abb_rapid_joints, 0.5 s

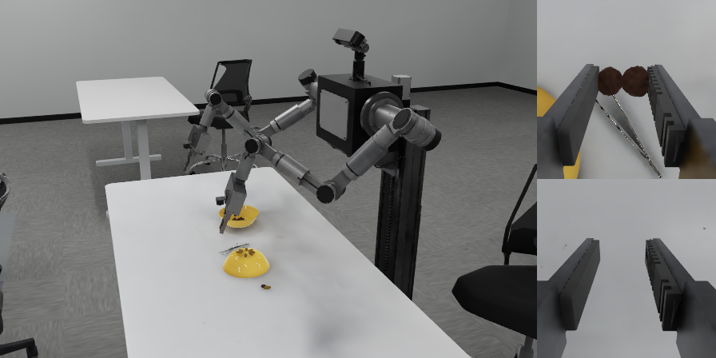R joints 145 -76 -89 -82 12 113 -3, 547 -388 153, 42 0 -91, -1 -100 0, 24. L joints -124 -113 131 -77 1 98 -34, 524 70 90, 32 -14 -94, -23 -97 6, 25. Camera 940 1680 869, -32 -88 -34, -94 34 0
T_ROB_R: MoveAbsJ [145.3,-75.8,-88.6,-81.6,12.3,112.8,-3.3], vmax, fine, tool0;
T_ROB_R: g_MoveTo 24.5;
T_ROB_L: MoveAbsJ [-123.8,-113.3,131.1,-76.8,1.0,98.1,-33.9], vmax, fine, tool0;
T_ROB_L: g_MoveTo 24.8;

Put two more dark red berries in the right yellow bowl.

T_ROB_R: g_MoveTo 25.1;
T_ROB_L: MoveAbsJ [-122.3,-116.6,155.7,-71.7,-8.7,85.7,-19.4], vmax, fine, tool0;
T_ROB_L: g_MoveTo 20.1;
